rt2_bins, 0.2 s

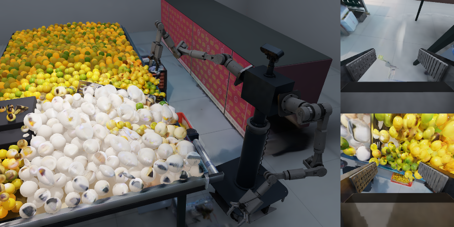R 505 -680 243, 20 -4 -98, 15 -99 7, 81. L 536 437 -228, 75 0 -66, 1 -100 2, 81. Base. Head 0 24. Camera 1283 1113 1150, -38 -73 -56, -89 46 0

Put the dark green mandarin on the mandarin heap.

0 128 128 128 128 128 128 0 128 128 128 128 128 128 0 134 133 129 128 128
